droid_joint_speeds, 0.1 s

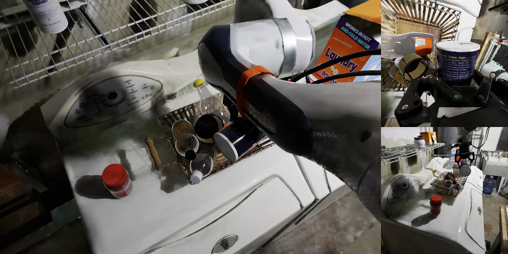R joints 53 -1 -62 -107 -2 94 -111, 495 -84 215, -21 1 -98, -94 -26 20, 81. Camera 197 179 773, 53 -20 -83, -36 -93 0

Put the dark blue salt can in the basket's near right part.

[-1.50, 1.15, 0.52, 0.89, 1.15, -0.82, -0.86, 0.50]
